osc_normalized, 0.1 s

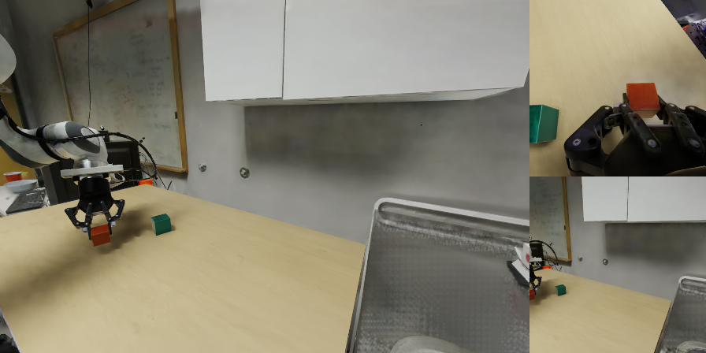R 417 68 56, -25 -58 -78, -92 38 1, 40. Camera 197 -596 365, 84 48 -24, 50 -87 2

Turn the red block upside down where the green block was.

[0.030, -0.053, 0.007, 0.106, -0.042, 0.000, 1.00]
